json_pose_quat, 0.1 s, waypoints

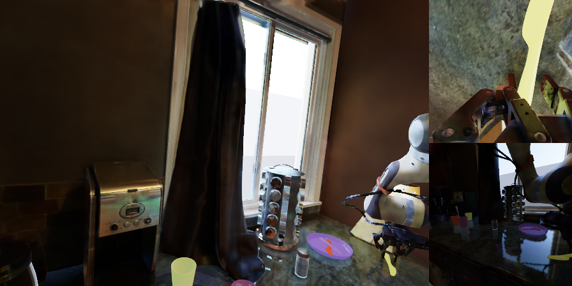R 380 -526 16, 10 -18 -98, 86 51 0, 36. Camera 52 587 523, 86 -51 -9, -50 -86 8
{"arm": {"position": [0.380, -0.526, 0.016], "rotation": [0.089, 0.494, 0.863, -0.053], "gripper": 0.036}}

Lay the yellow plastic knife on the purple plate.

{"arm": {"position": [0.380, -0.524, 0.018], "rotation": [0.086, 0.501, 0.860, -0.049]}}
